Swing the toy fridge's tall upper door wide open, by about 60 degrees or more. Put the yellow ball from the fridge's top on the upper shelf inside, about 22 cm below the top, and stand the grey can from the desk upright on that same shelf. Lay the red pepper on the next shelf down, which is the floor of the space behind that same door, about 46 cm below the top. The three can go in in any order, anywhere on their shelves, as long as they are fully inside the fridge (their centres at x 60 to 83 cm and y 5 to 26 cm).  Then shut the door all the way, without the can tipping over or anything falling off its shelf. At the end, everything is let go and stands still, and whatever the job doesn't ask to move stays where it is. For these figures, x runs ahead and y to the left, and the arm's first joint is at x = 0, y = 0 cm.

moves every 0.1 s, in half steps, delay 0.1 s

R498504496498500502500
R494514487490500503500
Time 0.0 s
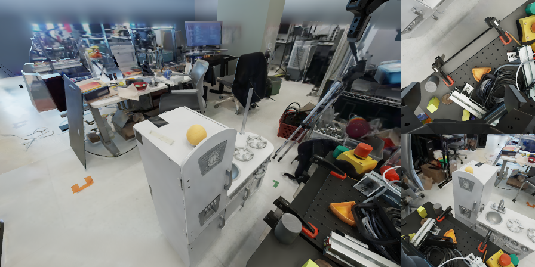C535 R580507336501600499600499503085

R485532472479500508500
R474550450464500514500
R462568429449500520500
R451578407434502526500
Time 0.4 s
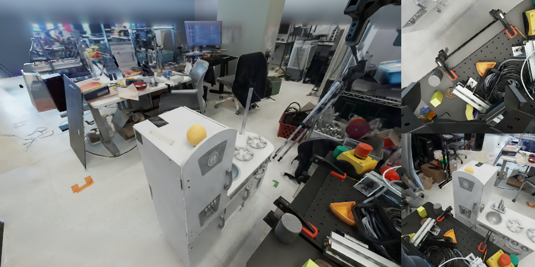C535 R578510333498600492600503504085

R439580388423506535500
R428572376412514542500
R415556371403522549500
R404536375397532554500
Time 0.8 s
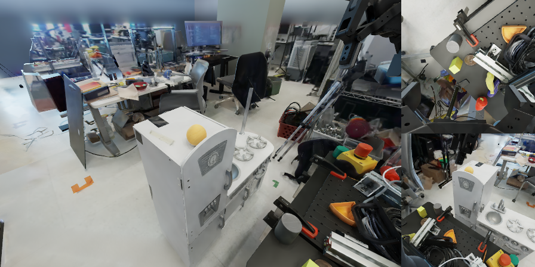C535 R571519321484592463599516499085

R393514390394544558500
R385494415392556559500
R382476447392570559500
R381466485394582556500
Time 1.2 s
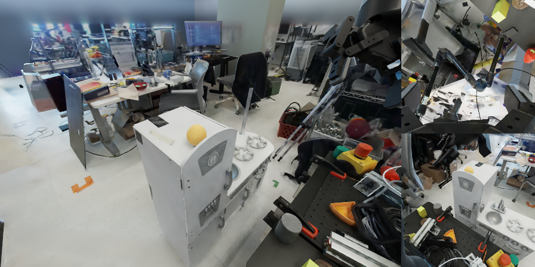C535 R558522307457562434590533473085

R388464527397592550500
R399472568402600540500
R415488602406606531500
R434512627411608519500
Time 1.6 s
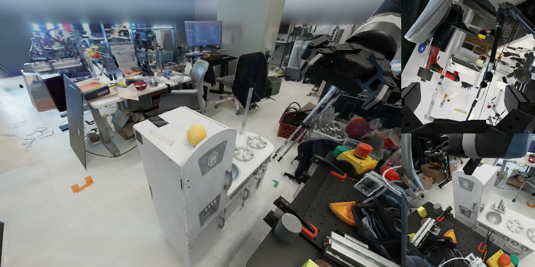C535 R544517308424519438565530430085

R455538642416606508500
R476562644422602498500
R495584638427596489500
R511600624432588482500
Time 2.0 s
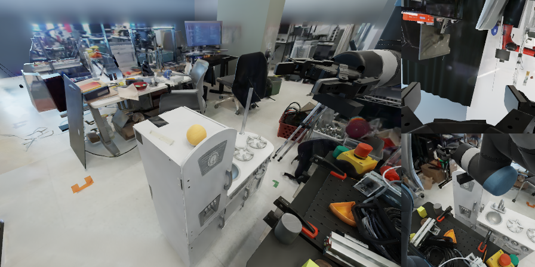C535 R538519324404498474526502404085

R523608606438578476500
R532608584445566475500
R535600563453554476500
R533586544460542479500
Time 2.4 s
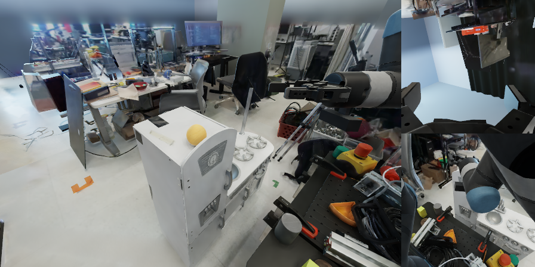C535 R539531338400503508492476403085

R525566527472530484500
R516544514481520490500
R509528505489512495500
R506516501492506497500
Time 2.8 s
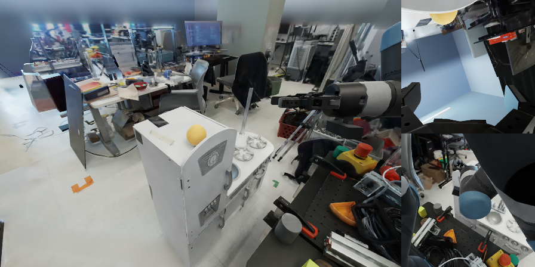C535 R542539343403512521476466409085

R502510498
R502506496
R500504496
R500504496
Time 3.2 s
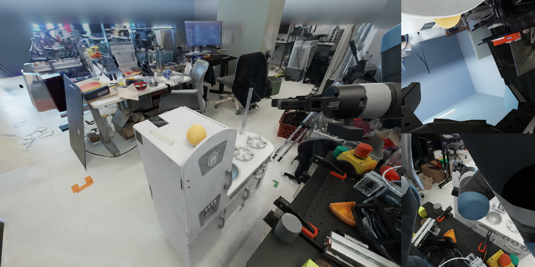C535 R543540343403513522475464410085

hold
hold
hold
hold
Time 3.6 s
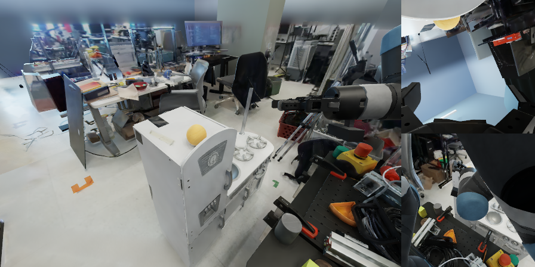C535 R543541343403514522474463411085

R499500506
R496502518503500494500
R490508535504500486500
R483516556507500477500
R475526574508498467500
R465536586512494455500
R457548591513488445500
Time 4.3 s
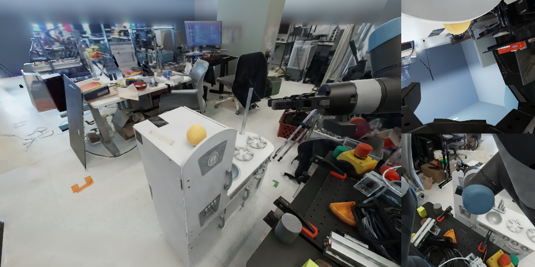C535 R541543348405521523471467410085

R449558590516482435500
R444566582517472428500
R441572567518464420500
R441574551520452416500
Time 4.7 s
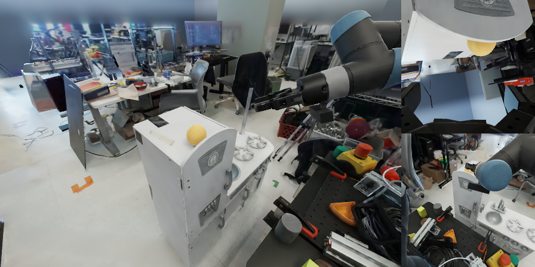C535 R536549359412543519470479407085

R446572534521444414500
R452566516521434414500
R460556501518430418500
R467544490516426421500
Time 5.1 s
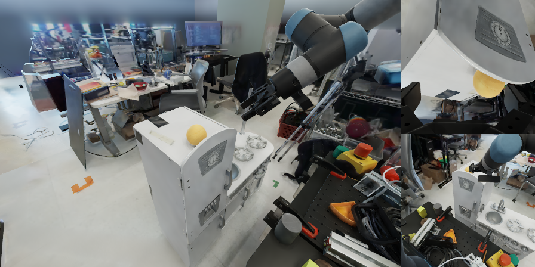C535 R530559364430571506486495401085

R476532485513428429500
R482522482511434439500
R486512482508444451500
R492506487506456465500
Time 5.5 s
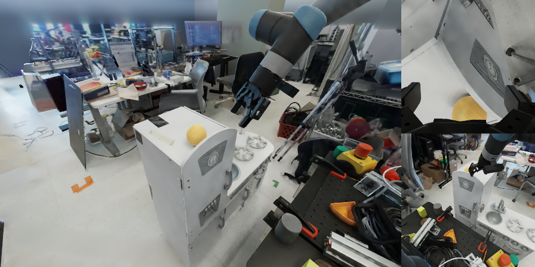C535 R527564362455589494515501401085

R493502491505472478500
R495500495501482488500
R496498500501492494500
R496498502
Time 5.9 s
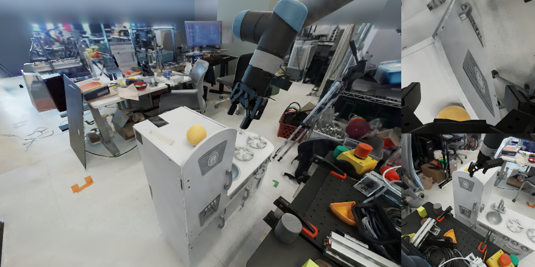C535 R526564361467594490529500404085

R496498502
R496498502
hold
hold
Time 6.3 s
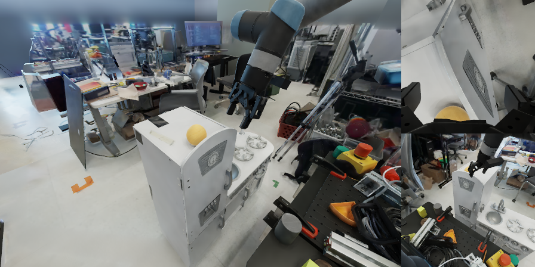C535 R526564361468594489530499405085

hold
hold
hold
R494508501500484502460
R490514503500466504460
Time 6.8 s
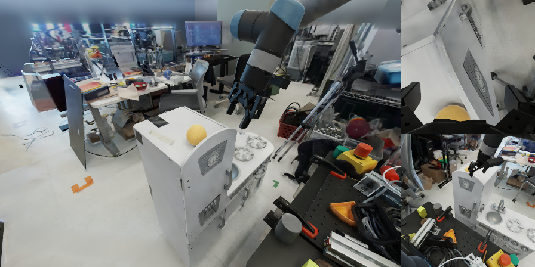C535 R525564361468594489530500405085

R484520502500450504460
R479524504498440504490
R478530501498436504462
R476534501498436504476
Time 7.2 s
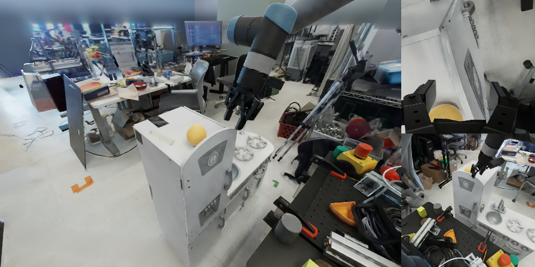C535 R524566361469594484546500411050

R482528500498448504487
R484532498498460504487
R487536494498472502500
R487540492498480502500
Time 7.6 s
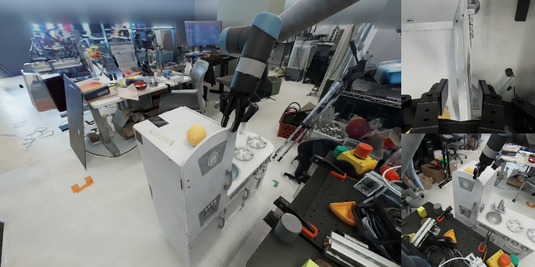C535 R521570361472593476565500424032

R496536483498490502500
R505530476498498504500
R512524471498504504500
R518516466498512504500
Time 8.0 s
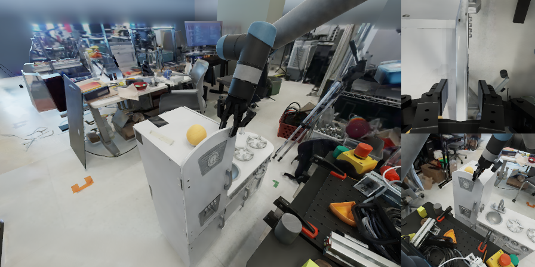C535 R521574360473593474569500427032

R525508463495516505500
R527502461495520505500
R527500459495524507500
R527498459495526507500
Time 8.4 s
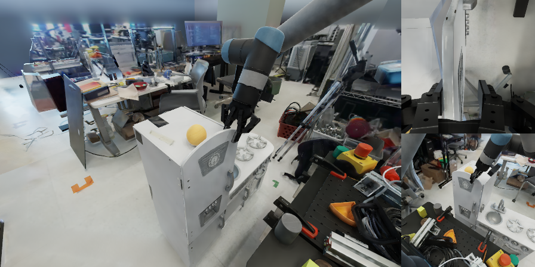C535 R523576356469592474565500424032

R525498459495528507500
R525496457495528507500
R523496457495530509500
R523496457495530509500
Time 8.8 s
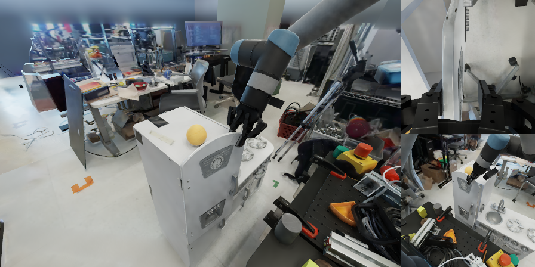C535 R526576351464590476556500417032

R521496456495530509500
R520496454495530509500
R518496454495530509500
R516496454495530509500
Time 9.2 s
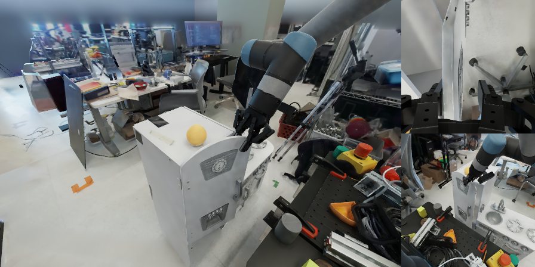C535 R528576346458588479545500411032

R516498454497530510500
R514498453497530510500
R514498451497530510500
R512496451497530510500
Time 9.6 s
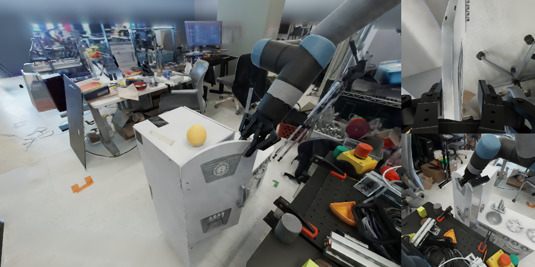C535 R530576340452586483533500406032

R510496451497530510500
R508496451497530512500
R506498450499530512500
R506498450499528512500
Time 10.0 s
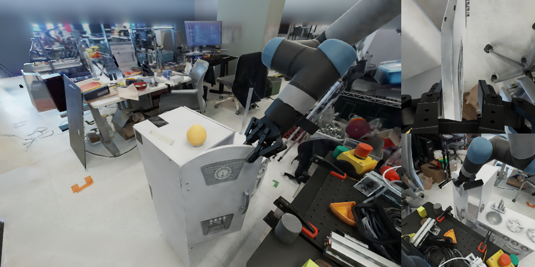C535 R531576335447584488521500402032

R504498450499528510500
R502498450499528510500
R500496450499530510500
R498498449499530510500
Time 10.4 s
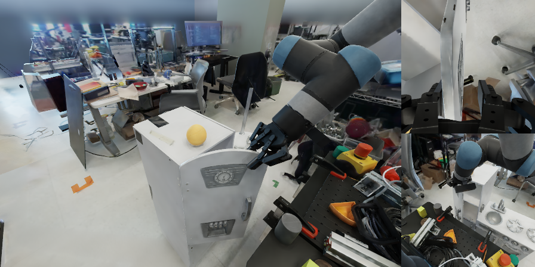C535 R531576329442581495509500400032

R496498449501530510500
R496498449501530510500
R494498451501530510500
R494498451501530510500
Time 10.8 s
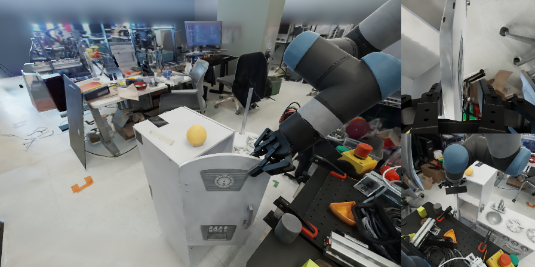C535 R531576324439579501498500400032

R494498451501528510500
R492498451501528510500
R490498452503528510500
R488498452503530510500
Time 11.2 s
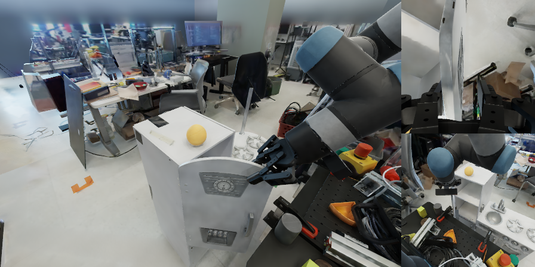C535 R529575317436576510484500401032

R488498452503530510500
R486498452503530510500
R487498456503528510500
R489498460501524508500
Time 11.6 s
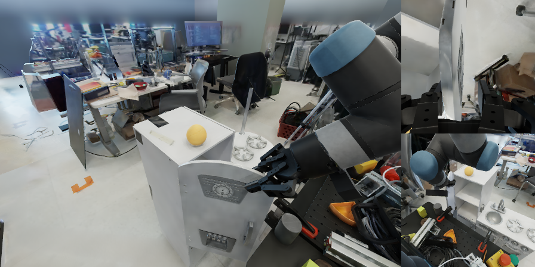C535 R528575312435573519472500404032

R488498466501522506500
R490498469502520504500
R489498472502518502500
R491494477502516502540
